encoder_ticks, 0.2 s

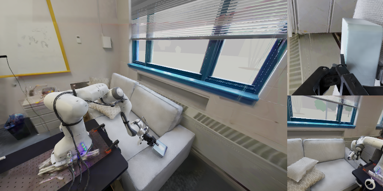R joints 24 91 -32 -86 -75 140 80, 550 -260 126, 25 -91 -33, -8 32 -94, 43. Camera -13 -613 1000, 63 64 -44, 73 -69 4
2326,3086,1683,1071,1199,3643,2954,43

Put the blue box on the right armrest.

2326,3080,1685,1061,1193,3654,2957,2
